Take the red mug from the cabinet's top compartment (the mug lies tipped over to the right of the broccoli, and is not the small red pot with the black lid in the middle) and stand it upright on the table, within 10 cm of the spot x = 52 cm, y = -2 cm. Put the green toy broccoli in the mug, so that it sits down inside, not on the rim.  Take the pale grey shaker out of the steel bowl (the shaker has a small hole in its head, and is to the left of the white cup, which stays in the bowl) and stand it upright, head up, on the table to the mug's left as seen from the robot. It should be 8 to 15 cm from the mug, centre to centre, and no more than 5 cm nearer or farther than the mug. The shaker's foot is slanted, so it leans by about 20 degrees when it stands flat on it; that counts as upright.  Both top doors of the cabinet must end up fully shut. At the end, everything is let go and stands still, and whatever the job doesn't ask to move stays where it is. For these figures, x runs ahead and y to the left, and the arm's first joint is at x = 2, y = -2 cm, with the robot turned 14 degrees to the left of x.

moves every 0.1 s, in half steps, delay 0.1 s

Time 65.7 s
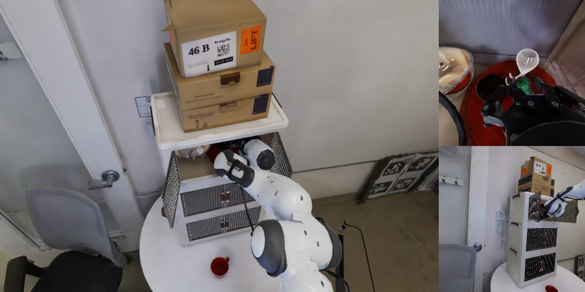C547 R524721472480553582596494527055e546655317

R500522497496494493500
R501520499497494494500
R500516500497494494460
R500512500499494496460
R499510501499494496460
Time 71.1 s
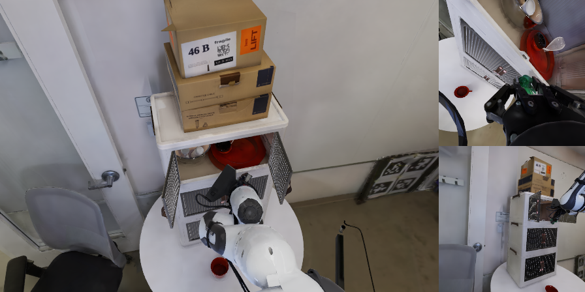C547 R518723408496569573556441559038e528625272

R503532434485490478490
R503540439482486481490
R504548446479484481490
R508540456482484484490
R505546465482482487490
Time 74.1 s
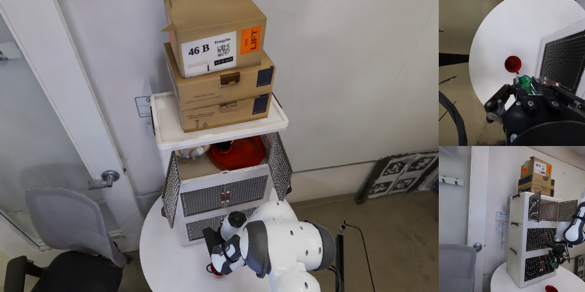C547 R505809378489599508467488594038e539653316

R485558514509482486490
R487566510509478483490
R487548515507484487490
R483552516509484486490
R487550521509484486490e408544513
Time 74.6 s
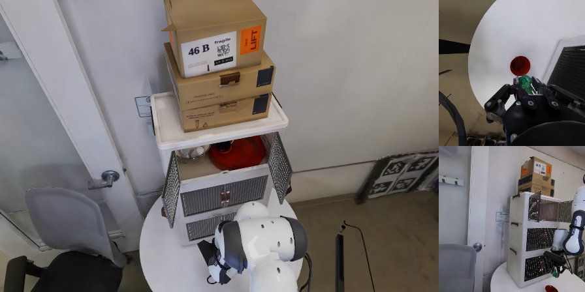C547 R504824373497600505453494588038e527662323

R489548521510484485490
R485542522510486488490
R484532526510488488490
R486522532512490489490
R490512536512492492490
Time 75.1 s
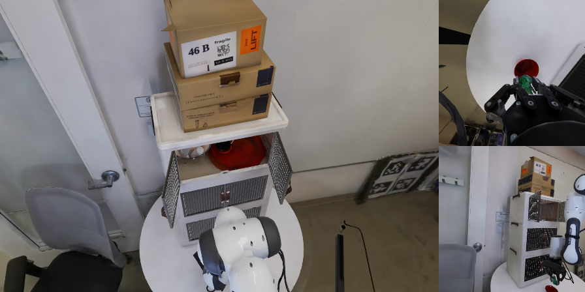C547 R504835371507600504443501582038e513671325

R490506536513494493490
R489500535513496496490
R488498534513496496490
R486498532511496498490
R483496532511496498490
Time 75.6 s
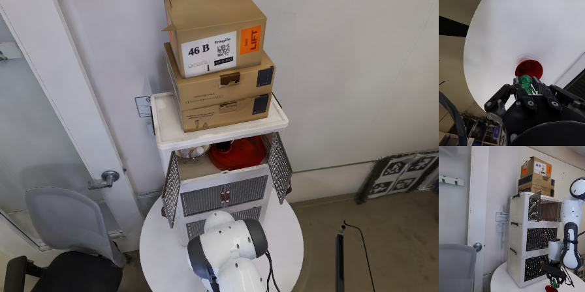C547 R504840371513599505438504579038e506676325

R483492532513500499490
R485486534511502500490
R485480534511502503490
R485478534513504505490
R485476534513504505490
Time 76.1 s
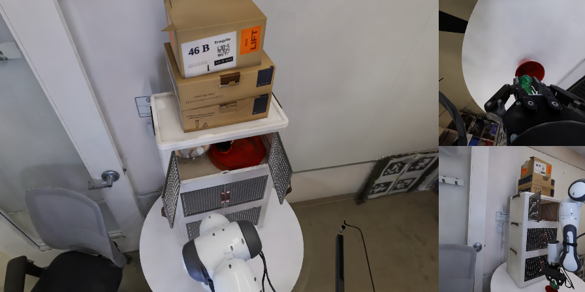C547 R504843371516599506436506577038e503678325

R485476534513504505490
R485478525508504503490
R488482514504504502490
R494486505
R499488501
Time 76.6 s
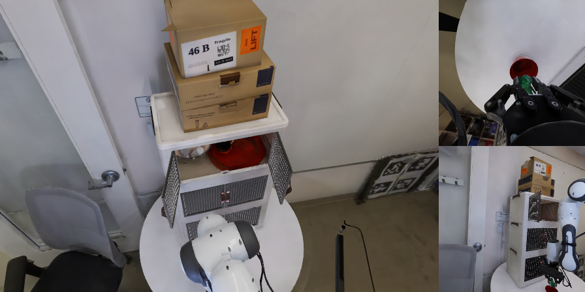C547 R502841375514598510437501578038e501678324

R503490497
R504494496
R504496493
R503498492
R503498492
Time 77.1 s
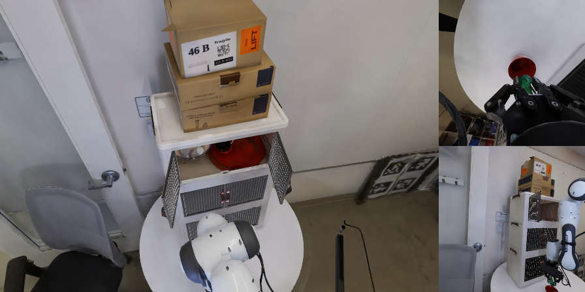C547 R502840376514598511438500578038e501678324

R503498494
hold
hold
hold
hold
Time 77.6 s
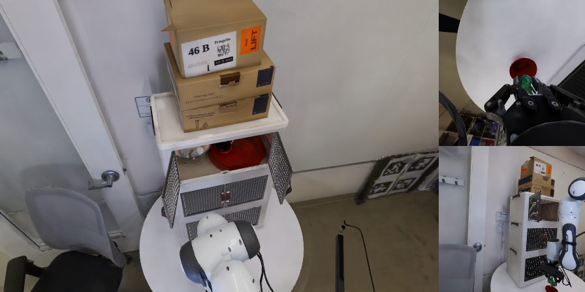C547 R502840375514598510438501578038e501677324

hold
R494524497
R490542495
R490548495
R490558498
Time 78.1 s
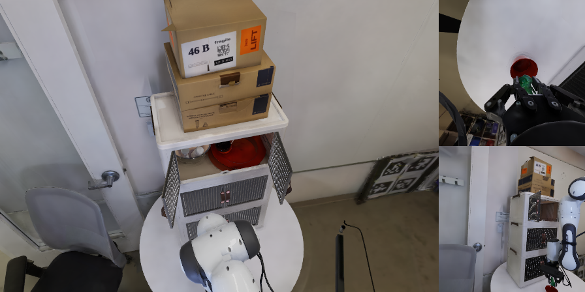C547 R502840374514599510438501578038e501678324

R491560505
R488560511
R487556512
R487546512506500503490
R488542514506500503490
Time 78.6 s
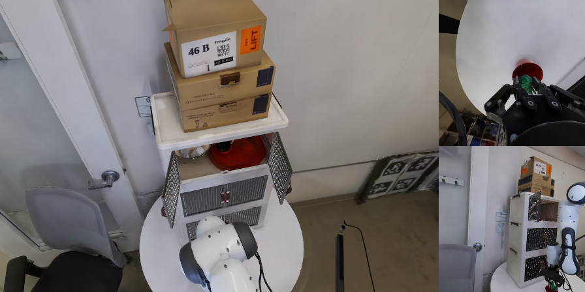C547 R502846372515599508438503578038e500682325

R488540514506500503490
R488540514506500503490
R488542514506500503490
R488540511506500503490
R488536511506500503490
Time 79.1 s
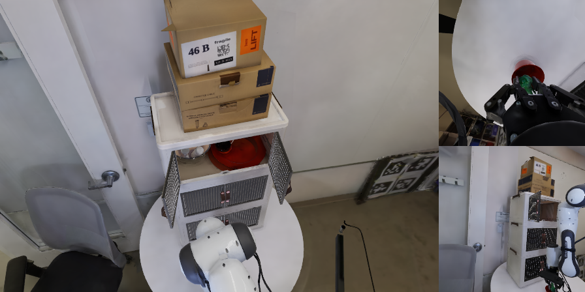C547 R502850372515599508438503578038e500685326

R488532511506500503490
R488526511506500503514
R488524511506500503507
R488522511506500503507
R490522510
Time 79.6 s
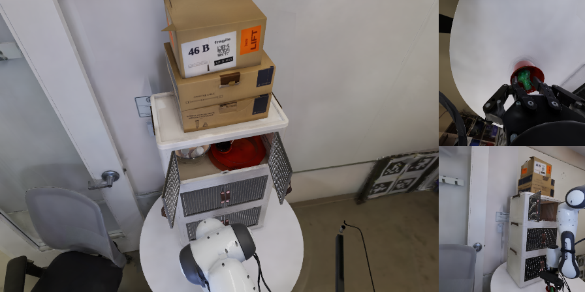C547 R502851373515599509438502578044e500687326

R493522507
R496516504
R498510504
R501506501
R501506501
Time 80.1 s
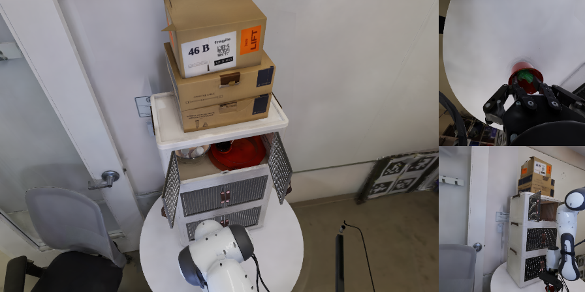C547 R501853374513599511438500578044e499689326

R503506500
R503506500
R503506500
R503506500
R503506500
R503506497
R503506497
R503506497
R503506497
R503506497
R503506497
R503506497
R503506497
R503506497
R503476497
R503444497
R503406497497498503500
R502366493497498506500
R502330493497490517500
R505354485495488515500
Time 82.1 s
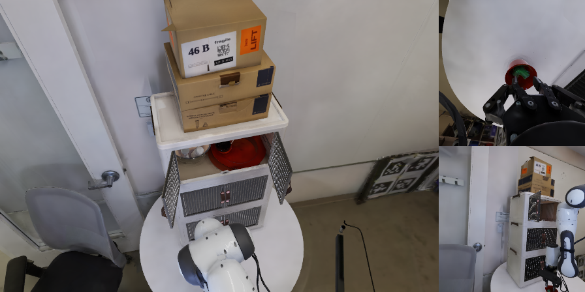C547 R499847377511599513438497578044e501684325

R508342482494482522500
R513334488498476521500
R510320493504470521500
R516354491504476513500
R516348491507472504500
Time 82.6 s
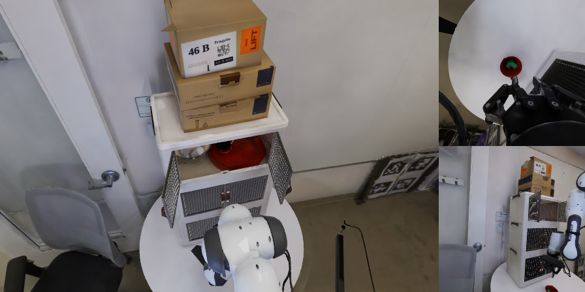C547 R498823381496599516432486572044e518665323

R514344489508468500500
R509328495513462493500
R516360488509470492500e535396409
R524354488512470486500
R519350485513468479500
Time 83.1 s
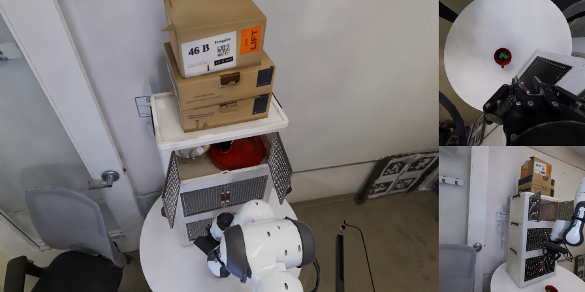C547 R497800386490597523423478560044e529650313

R510334488515464475500
R505320490519462468500
R508360482514470474500
R505360479515472469500
R505360485518472467500
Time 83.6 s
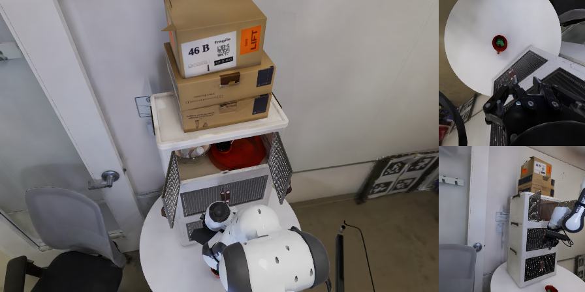C547 R495776390495594533412481543044e528637298

R500348497525468463500
R500340508531470460500
R501338518537474460500
R501346530539478463500
R502354540544480465500
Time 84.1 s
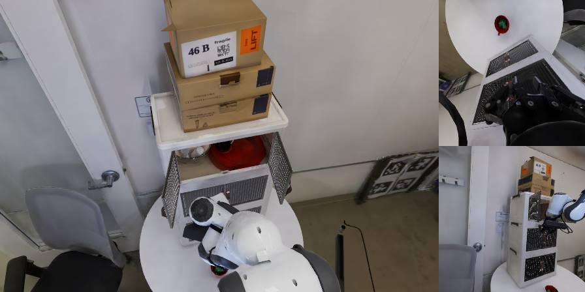C547 R489752395504587548403492523044e526629283

R501366548546480470500
R501372554548480472500
R501380559549480476500
R498384565550480477500
R495388571550478480500
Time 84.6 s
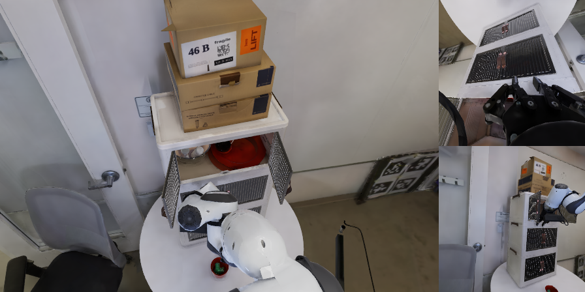C547 R484731405507570571400502508044e527627277

R492390573550476480500
R488396580550476483500
R483406587547474486500
R479420589543476490500
R478434584537476493500
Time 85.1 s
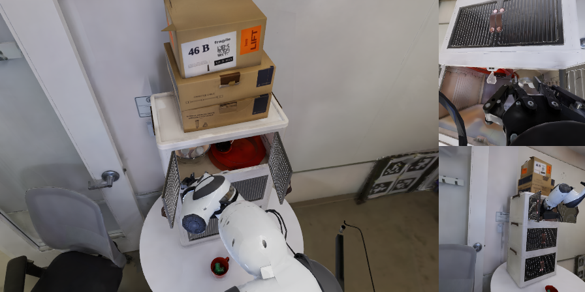C547 R481714418498546589401509493044e526627279

R479446574531480495500
R486460555524486496500
R490464545520488498500
R493466539517488498500
R496466537517490498500
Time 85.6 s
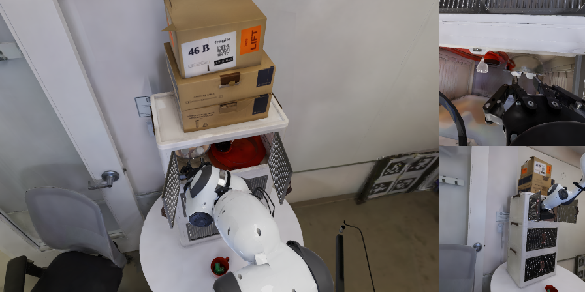C547 R477708429489533594402511484044e524630285

R500466533516490496500
R502468528514492498500
R504470524513492496500
R504470524511494498500
R505470523513494496500
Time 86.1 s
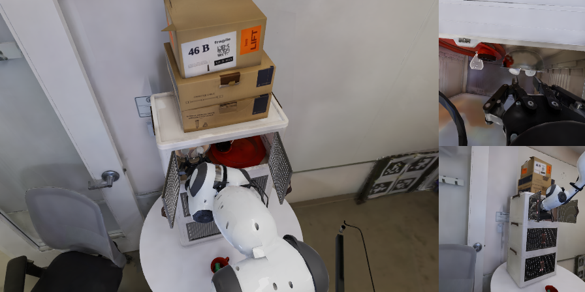C547 R474707434484528595403511480044e524632289

R505470520511494498500
R508472514510494496500e518500502
R510472510510496496500e518498499
R513474507509498495500
R513474505509498495500
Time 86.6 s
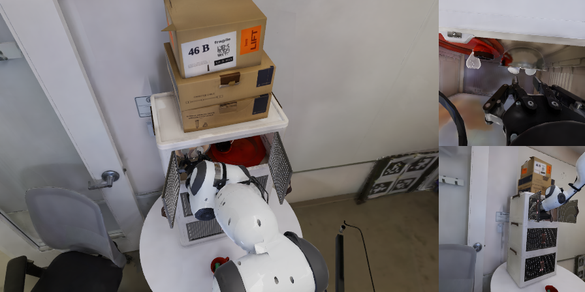C547 R474706436481526595403510478044e525633291

R511474503507498493500
R510474502509498492500
R510478502507498493500
R509482497506498495500
R506488495
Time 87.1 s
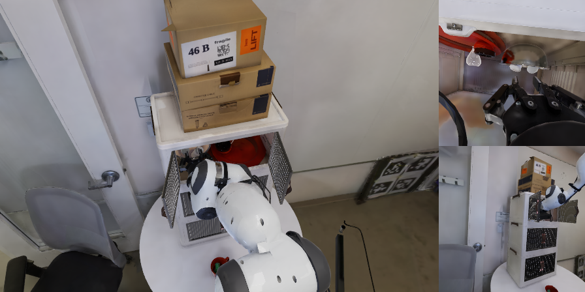C547 R474704437481523595403512478044e526633291

R504490493
R502494493
R502498493
R502504493
R502506493
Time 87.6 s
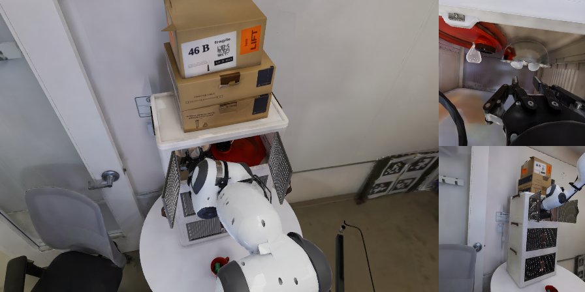C547 R475702437481522596404514477044e526632290

R502504496
hold
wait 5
R498498521497502500500
R494496544497504500500
R483496560497504500505
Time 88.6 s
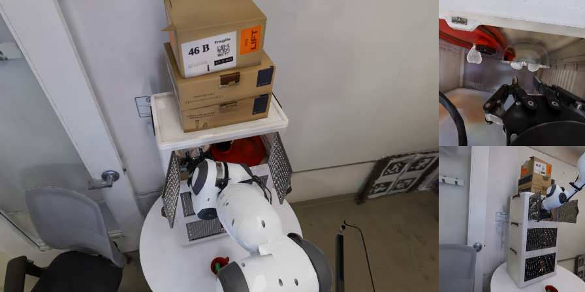C547 R475702437481522596404514478044e526632290

R467502573497500500505
R447518566496494501500
R433532560497490503500e502548578
R443532545496492501500e507542565
R452540537493492501500
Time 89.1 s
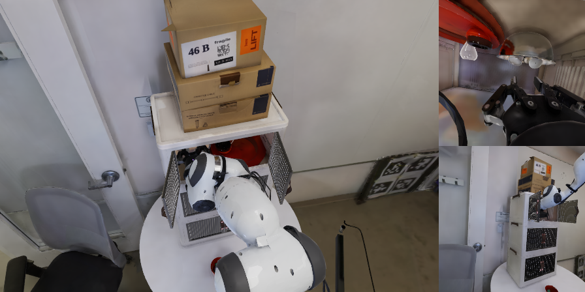C547 R470701444481520596404514478050e525635296

R468540533492494500500
R478536529492494500500
R481538523487494498500
R484538521484494498500
R485534519483496497500
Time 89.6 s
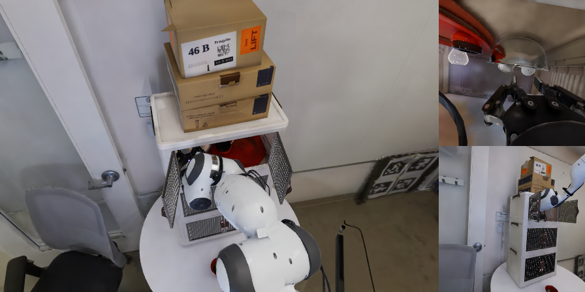C547 R465706446478523595404514474050e526639301

R488530519484496498500
R490530518484498498500e512528536
R490532518486498497500e512528536
R491534517484498498500
R491532517486496500500
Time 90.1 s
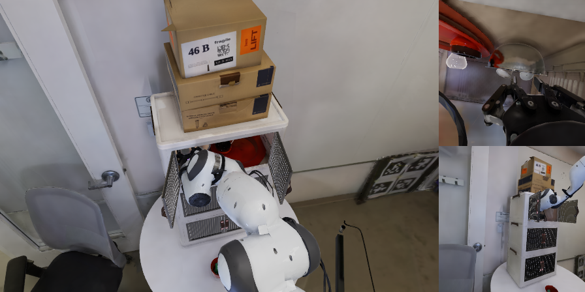C547 R465710446478530593405515473050e527641304

R490524515490496501500
R490516515493496501500
R488512514494496503500
R490512512494496503500
R490512512494496503500
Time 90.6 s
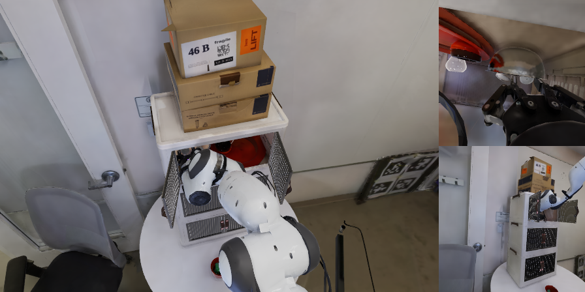C547 R465712447478533592405515472050e527642306

R493510513
R494508511
R496506507
hold
hold
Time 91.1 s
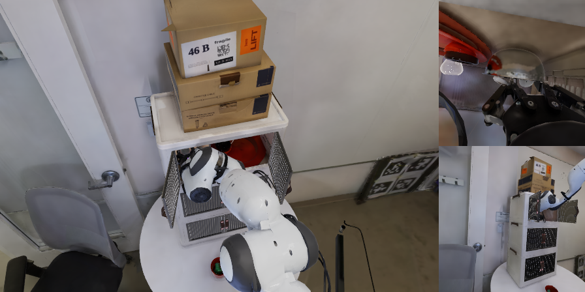C547 R464713449476535591405513470050e528644308

R502496496
R502496496
R502496496
R503498494
R503498494
R503498494
R503498494
R503498494
R503498494500502500466
R503498494500502500466
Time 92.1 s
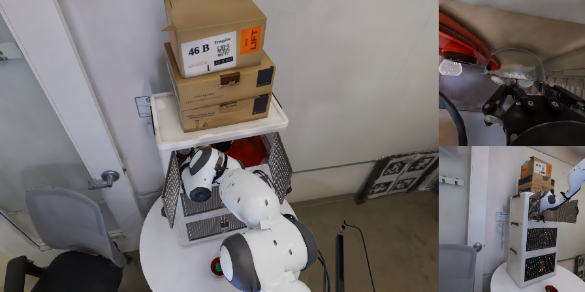C547 R464713449476535591405513470048e528644308

R503498494500502500469
R502498496501500499479
R503500497501500499480
R503500500501502499480
R503500500501502499480
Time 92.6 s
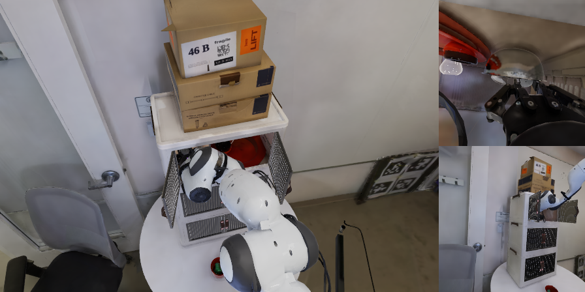C547 R463713448476535591405513470036e528644308

hold
hold
hold
hold
hold
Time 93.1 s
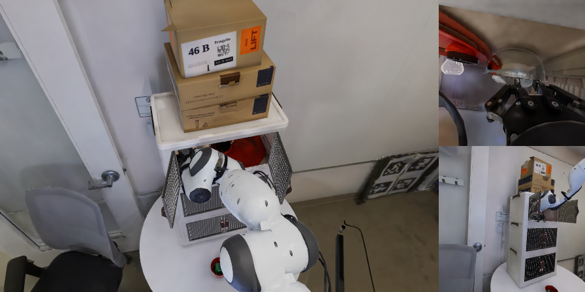C547 R464713448477534591405513471036e528644307

hold
hold
hold
hold
hold
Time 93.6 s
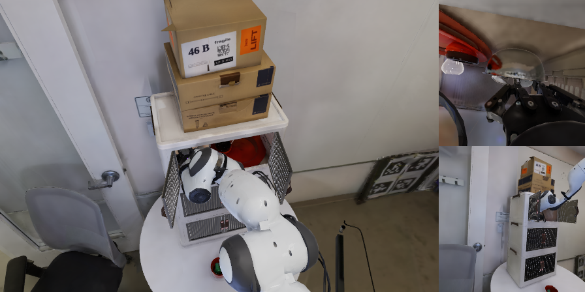C547 R464713448477534591405513471036e527644307

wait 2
R500478503510500505490
R500454503520500506490
R501432499529500508490
R503418494532500511490
R516410491529506508490
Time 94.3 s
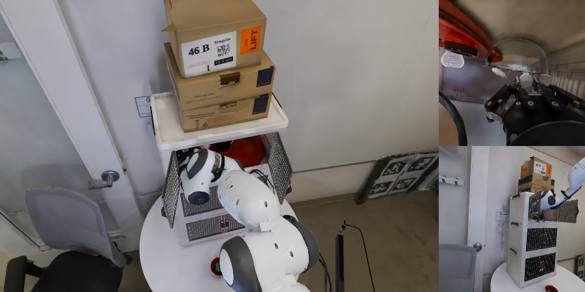C547 R464707450478525594405515473035e528642306

R526406489527510505490e517466457
R537406484521516502490e513464449
R549412479514520500490
R558438456507516499490
R559460434503510500490
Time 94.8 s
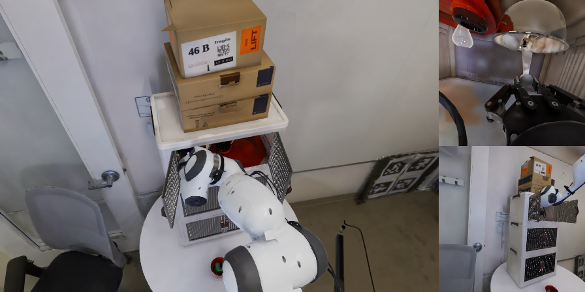C547 R469690449485510598403516484036e529637298

R549480438501506501490
R548496425498502504490
R543506418497498506490
R536510422497496506490
R524510412494498505490
